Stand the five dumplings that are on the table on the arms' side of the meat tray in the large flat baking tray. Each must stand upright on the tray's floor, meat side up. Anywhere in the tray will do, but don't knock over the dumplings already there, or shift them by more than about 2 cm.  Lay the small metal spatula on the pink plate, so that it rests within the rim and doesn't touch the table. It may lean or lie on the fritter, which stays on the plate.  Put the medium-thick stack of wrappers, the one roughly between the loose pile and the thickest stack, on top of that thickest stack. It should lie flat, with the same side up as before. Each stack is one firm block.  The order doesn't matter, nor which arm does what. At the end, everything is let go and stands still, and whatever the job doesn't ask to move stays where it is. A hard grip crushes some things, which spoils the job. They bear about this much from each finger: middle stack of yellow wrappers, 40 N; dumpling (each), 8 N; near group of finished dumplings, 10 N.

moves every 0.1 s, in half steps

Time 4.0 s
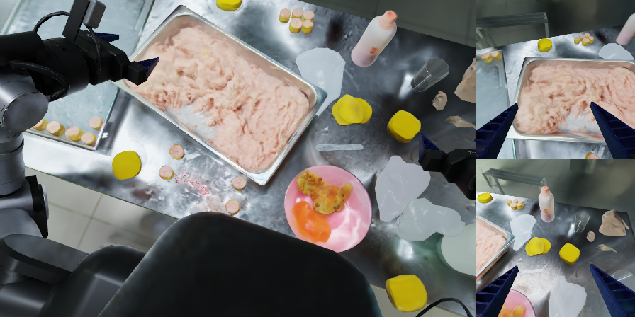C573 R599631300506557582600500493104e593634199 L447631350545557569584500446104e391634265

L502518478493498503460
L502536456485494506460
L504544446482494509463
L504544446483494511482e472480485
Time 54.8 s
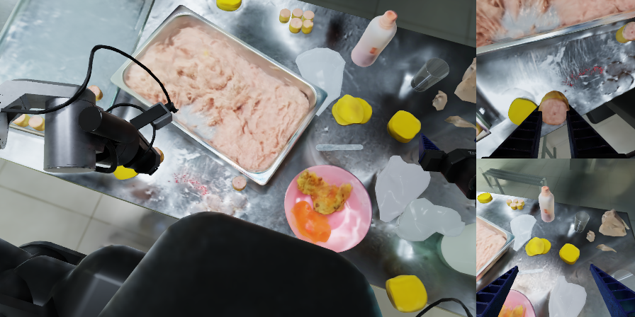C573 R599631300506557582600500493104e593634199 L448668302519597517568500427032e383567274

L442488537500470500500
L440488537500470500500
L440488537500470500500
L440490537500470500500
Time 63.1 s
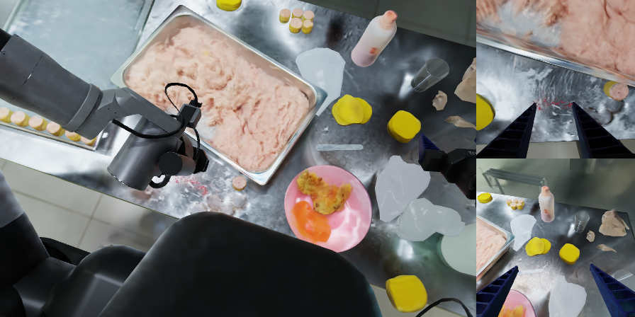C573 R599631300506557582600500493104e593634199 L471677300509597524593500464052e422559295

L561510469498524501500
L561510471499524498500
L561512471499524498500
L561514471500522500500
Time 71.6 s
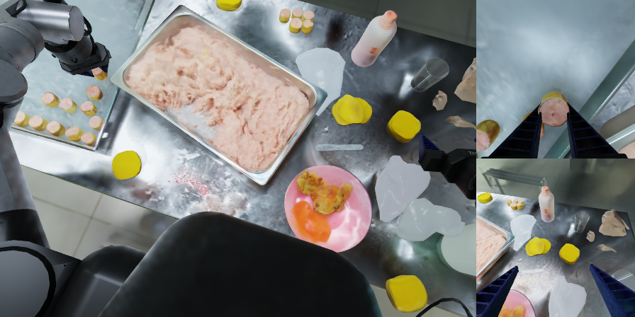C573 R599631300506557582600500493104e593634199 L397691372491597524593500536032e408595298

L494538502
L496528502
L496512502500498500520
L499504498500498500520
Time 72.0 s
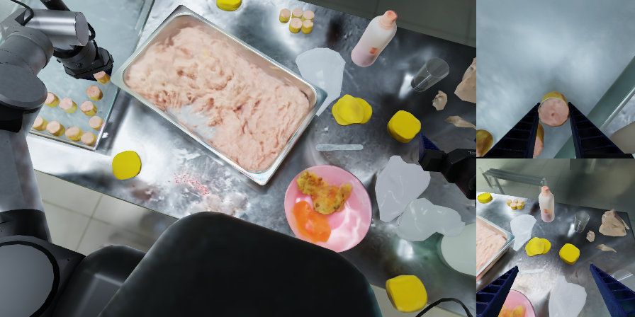C573 R599631300506557582600500493104e593634199 L397696372491597524593500537046e410600299

L499502498500500500512
hold
hold
hold
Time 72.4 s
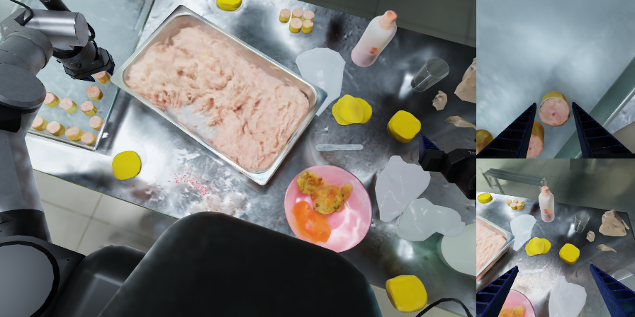C573 R599631300506557582600500493104e593634199 L396696372491596525593500537052e409598299

hold
L500456500
L500410500
L510390481500500500540
L520398453499502498540
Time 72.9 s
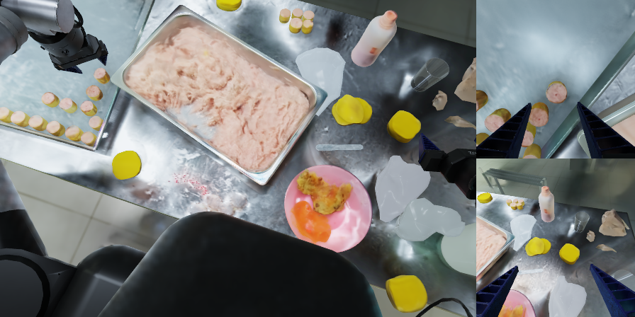C573 R599631300506557582600500493104e593634199 L396679370490596525592500538076e403585296

L518442465499504498537
L512484487499502498518
L502502495498500501507
hold
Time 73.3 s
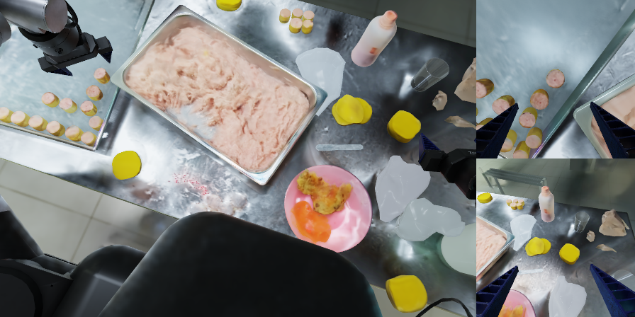C573 R599631300506557582600500493104e593634200 L398674366491597524593499537103e399578293

hold
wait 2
R508524514494510502500
R515546531489520505500
R511558537486522508500
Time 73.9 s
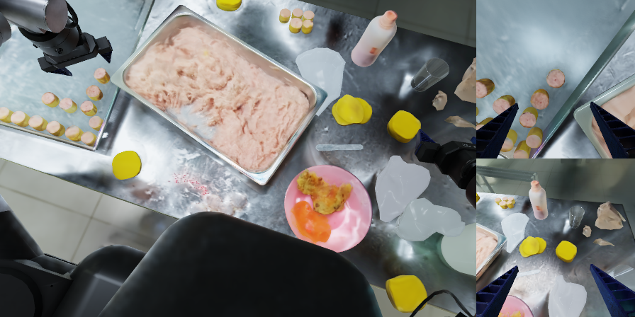C573 R602637304513561578598502482104e593633203 L398674366491597524593500537103e399578293

R512556534486522508500e506490536
R512558534485522506500e506486536
R514556535484522504500
R512558536485522506500
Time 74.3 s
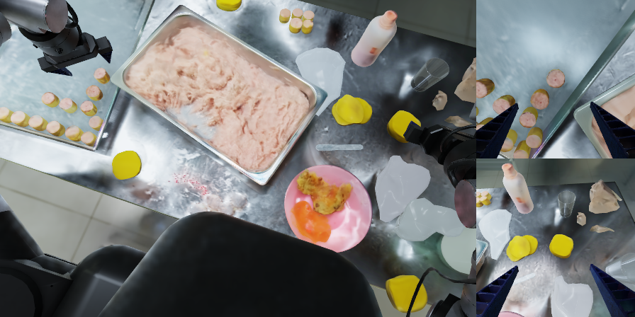C573 R606648311523570568594503465104e592632212 L398674366491597524593500537103e399578293

R512558534486522508500
R513560531486522508500
R514558533485522506500e491488551
R513560531483522507500e490486554
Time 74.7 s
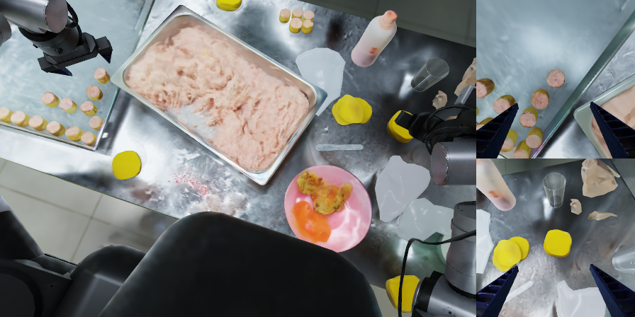C573 R609661317529577556586504449104e589631222 L398674366491597524593500537103e399578293

R515558531485522506500
R512560530486524508500
R512560530485524506500
R506534519493514503500
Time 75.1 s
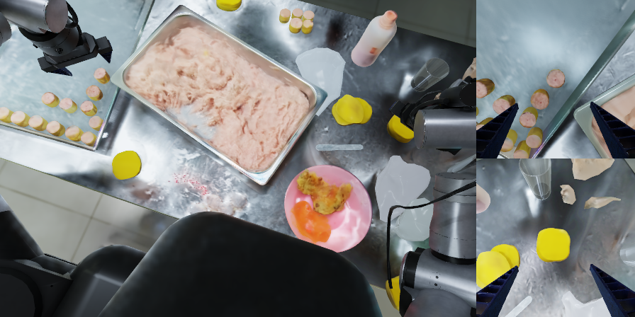C573 R612672323534584543577502436104e585629234 L398674366491597524593500537103e399578293

R503530514493512503500
R509536516491514504500
R505538517491514506500
R506520509496508502500
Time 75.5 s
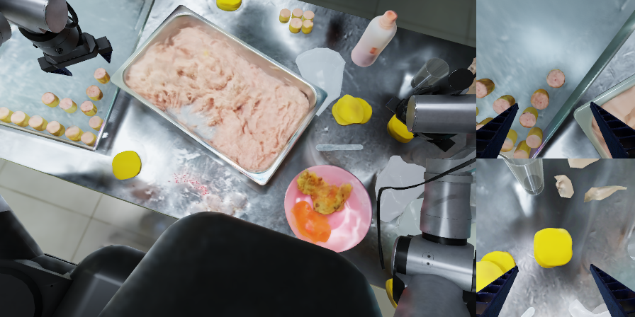C573 R613679326535587536571500429104e581627240 L398674366491597524593500537103e399578293

R502516506
R500520506
R500522504
R502518504
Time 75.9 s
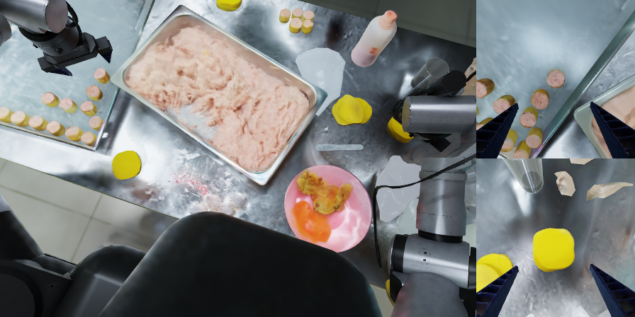C573 R613683327536586535570500429104e580628241 L398674366491597524593500537103e399578293

R502514504
R502510504
R500508504
R500510504
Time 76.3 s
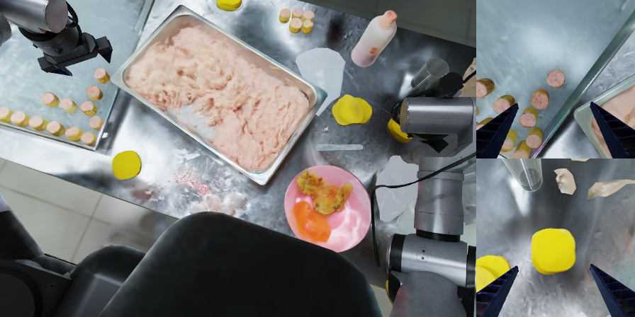C573 R614685327536586535570500429104e580628241 L398674366491597524593500537103e399578293

R500510504
R502506504
hold
hold
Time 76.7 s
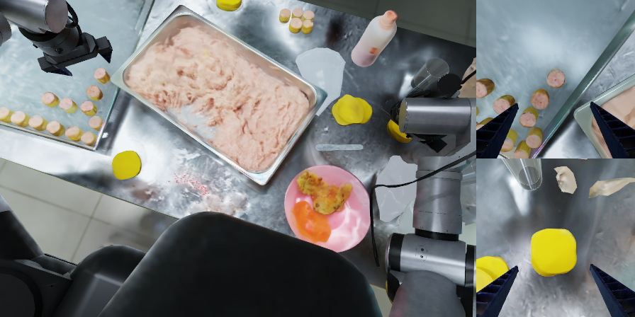C573 R614686328536587535570500429104e579628242 L398674366491597524593500537103e399578293

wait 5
R510522509500494500500
R518544518500488500500
R518548512498494501500
R515536509
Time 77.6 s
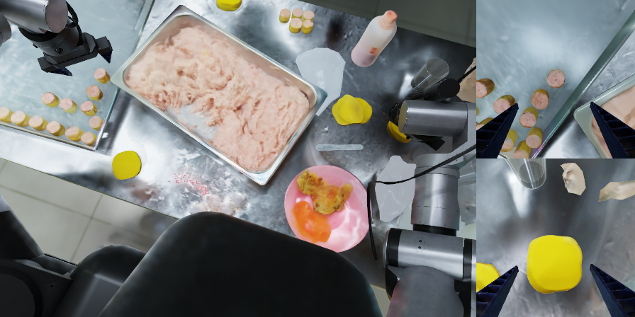C573 R617693331534586537574500433104e578626244 L398674366491597524593500537103e399578293

R510524509
R507520506
R503510503498500501493
R502504499498500501493
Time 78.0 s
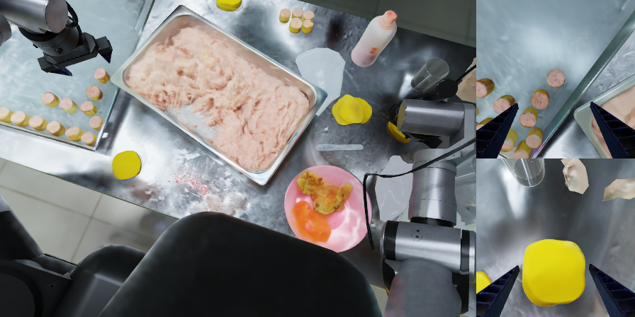C573 R618697332534587537574499433099e576624247 L398674366491597524593500537103e399578293

R500500500501502502486
R500500500501502502486
R500500500500500500486
R500500500500500500486
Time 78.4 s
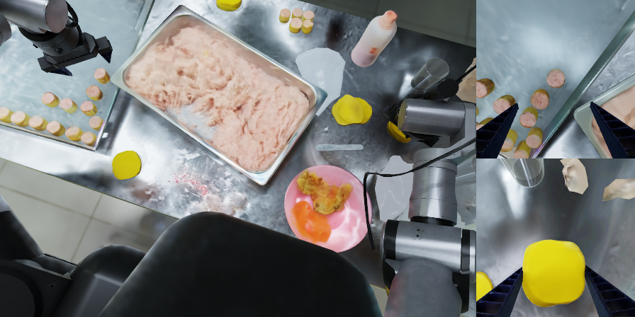C573 R618697332534587536574499433080e576624247 L398674366491597524593500537103e399578293

R498500501500500500486
R498500501500500500486
R500500500500500500486
R500500500500500500486
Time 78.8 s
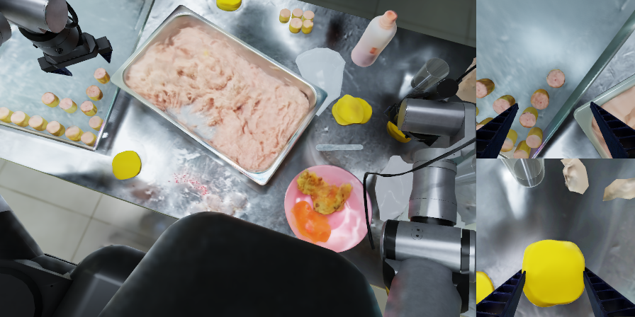C573 R618697332534587537574499433075e576624247 L398674366491597524593500537103e399578293

R500500500500500500493
R500500500500500500493
R500462500500500500493
R500424500
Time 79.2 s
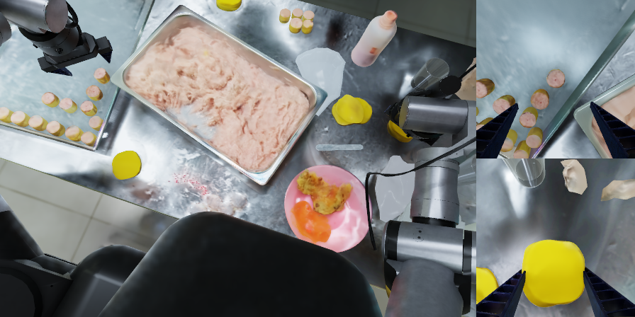C573 R618692332533587536574499433075e577624246 L398674366491597524593500537103e399578293

R501412482
R495424461
R499462470
R500488494
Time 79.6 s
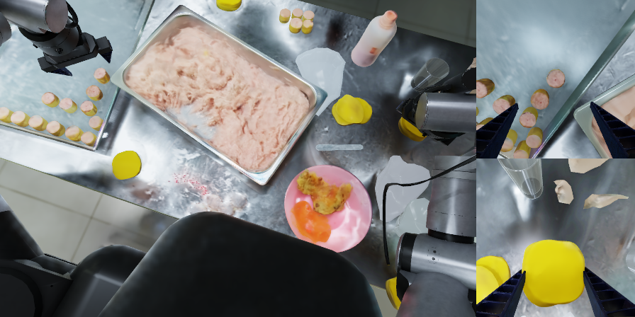C573 R617680327534587537574499433075e582625241 L398674366491597524593500537103e399578293

hold
hold
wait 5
R488478487500510500490
R476456477500520500490
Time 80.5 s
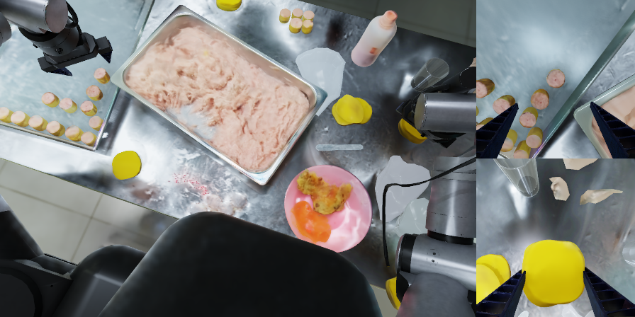C573 R616677324536587534570499428075e582626240 L398674366491597524593500537103e399578293

R471448471502522499490
R470454463502522499490
R473464455502522499490
R473468450502522499490
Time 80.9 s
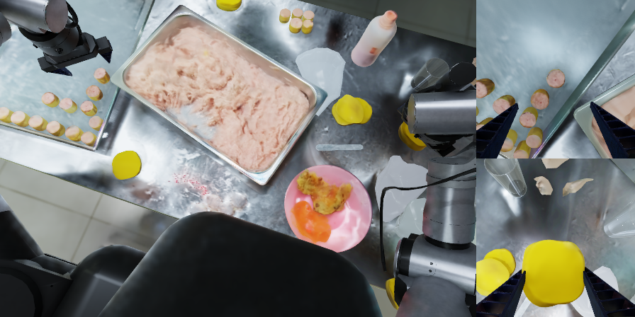C573 R610669315541587528556500417075e584627238 L398674366491597524593500537103e399578293

R477474444500522500490e515504479
R479478444500522500490e565452463
R486482439499520498490
R491482437498518494490
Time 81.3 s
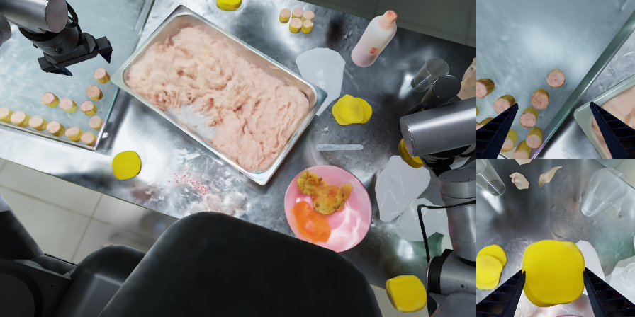C573 R606665303544587520540501408075e593620232 L398674366491597524593500537103e399578293

R485488437498520496490e550432469
R490488437498520496490
R490492437499520498490
R491494435499522498490
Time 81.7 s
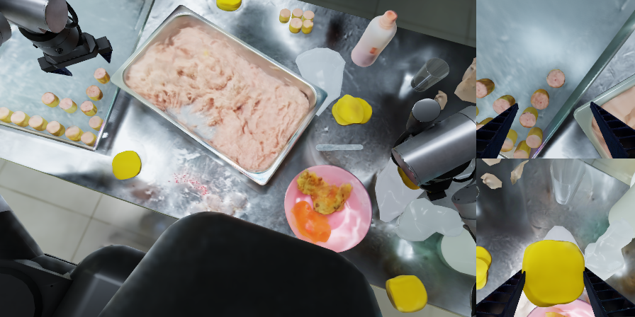C573 R603663289547587512524500403075e601608226 L398674366491597524593500537103e399578293

R493498434499520498490
R493500436499520498490
R494504433499522498490e517462474
R495504435499522498490
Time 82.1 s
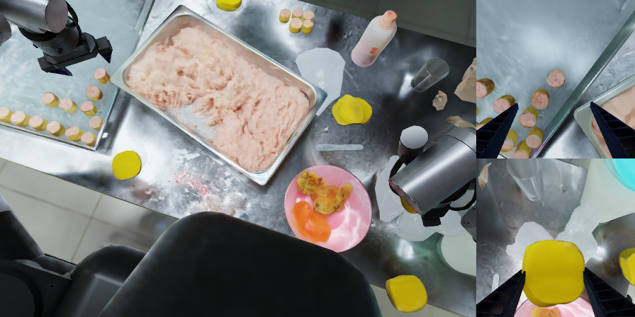C573 R602664275549587503506500400075e605601220 L398674366491597524593500537103e399578293

R496504437499520498490
R496508432500522500490
R499510429498522501490
R500512431497522499490e509466470
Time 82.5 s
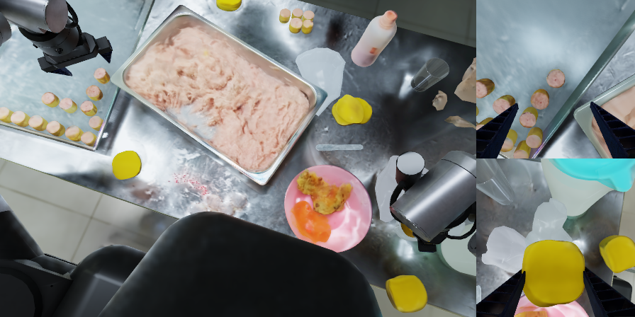C573 R601665261549587495489500401075e607597213 L398674366491597524593500537103e399578293

R499514434499522498490e508460473
R500514435500522500490
R501516435500522500490
R501520433498522501490
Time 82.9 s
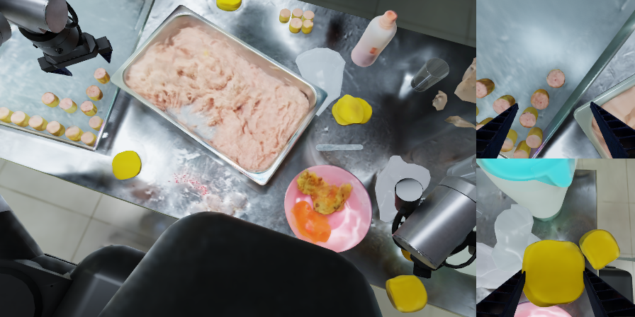C573 R601668247548587487472500404075e608591207 L398674366491597524593500537103e399578293

R501524435498522501490
R502524436498524501490e502468473
R504528436497524499490e501470476
R506530439499522498490
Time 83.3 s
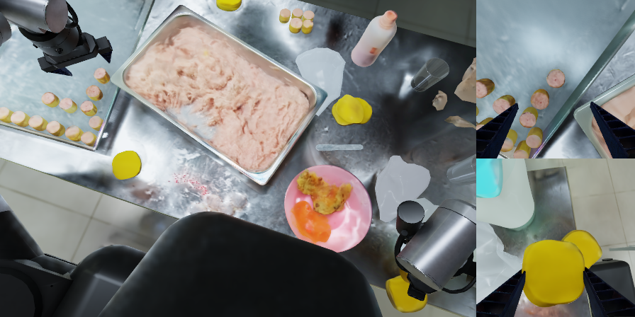C573 R601674234545587478456500410075e609587201 L398674366491597524593500537103e399578293

R505538442500522500490
R505542442498524501490
R505542455498514501490
R506542467
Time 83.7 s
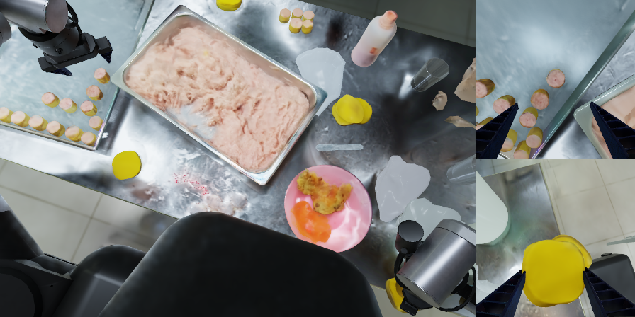C573 R602682225542587474445501416075e609586197 L398674366491597524593500537103e399578293

R502530480
R500520489
R501514497
R501510497
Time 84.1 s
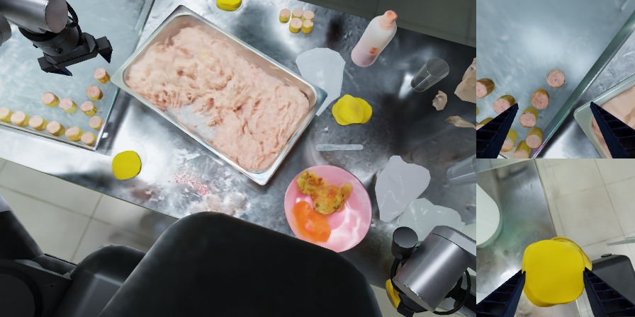C573 R602686223542587473445500416075e609588196 L398674366491597524593500537103e399578293

R501506497498500501522
R501502497500500500522
R501502497500500500514
hold
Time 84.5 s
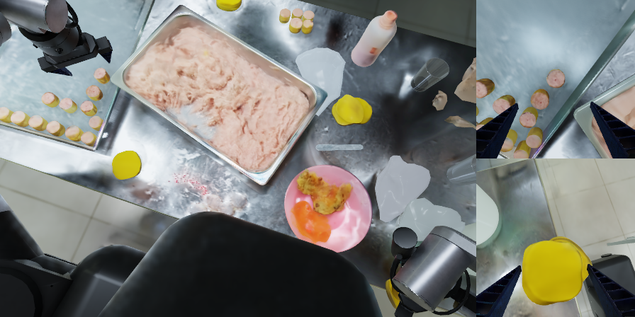C573 R602686223542587473445500416095e609588196 L398674366491597524593500537103e399578293

hold
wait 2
R500462500
R500424500
R495408536
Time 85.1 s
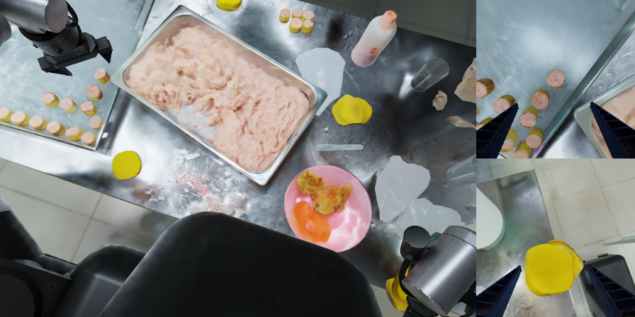C573 R602677222541587471445498417095e608582195 L398674366491597524593500537103e399578293

R484414562
R488450550
R500484522
hold
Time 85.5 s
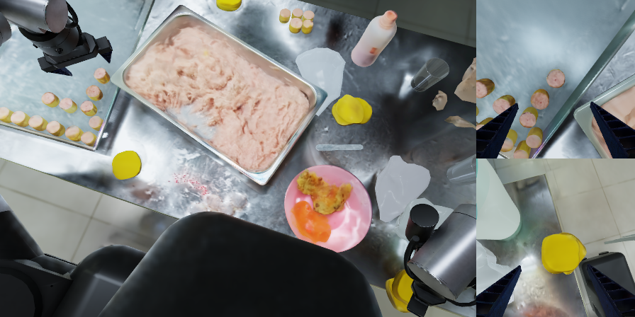C573 R600669229541587473445500416095e608582199 L398674366491597524593500537103e399578293

hold
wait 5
R491494530502494504460
R482488557502490510460
R478490569505488511460
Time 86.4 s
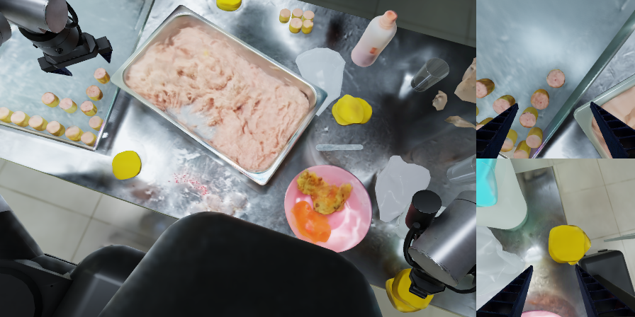C573 R598667237539589475450498414056e609584202 L398674366491597524593500537103e399578293

R481494570505488511474
R478498569505488511486
R478498569505490511500e496508543
R478502567505488511500e494504543
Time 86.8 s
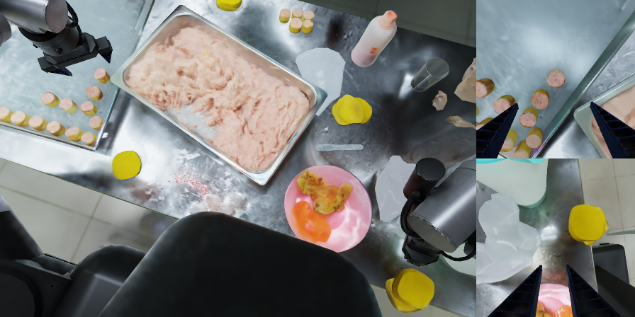C573 R593666251533593481458497409036e608588210 L398674366491597524593500537103e399578293

R480504568505488511500
R478508567503488512500
R478510567505488511500
R478512567505488511500
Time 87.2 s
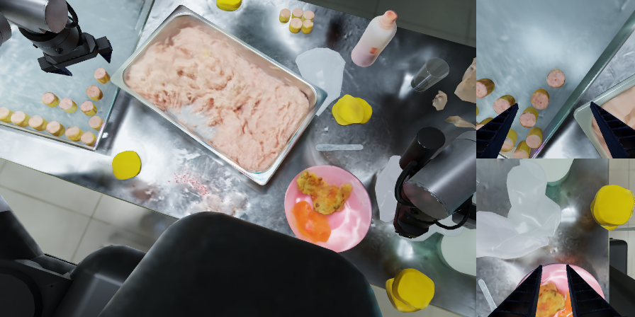C573 R589668265527595487468496406036e606591219 L398674366491597524593500537103e399578293

R480512567505488511500e487502542
R480514567505490511500e485500543
R481514566502488510500
R479518565503488512500
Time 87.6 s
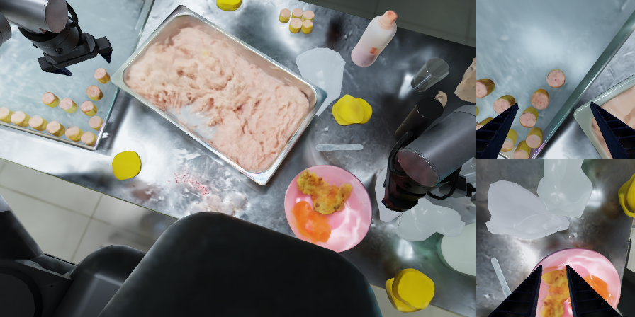C573 R584671279520598492477496403036e603593228 L398674366491597524593500537103e399578293

R479518565503490512500
R479520565503490512500
R479522565505488511500
R480524562505488511500
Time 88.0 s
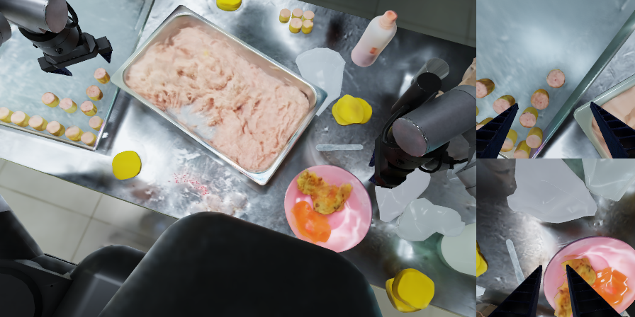C573 R580675293512599496487497401036e598598236 L398674366491597524593500537103e399578293

R480526562503490512500
R482528561502490510500
R482528561504490509500
R491516536502494506500
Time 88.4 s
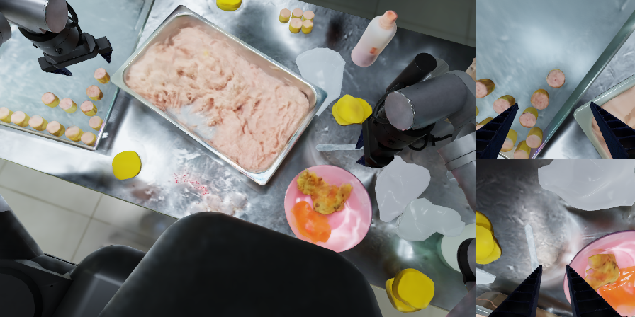C573 R576680305504600499495499400036e592602244 L398674366491597524593500537103e399578293

R492516529502496506500
R488522535501492508500
R486522534501494508500
R496512521
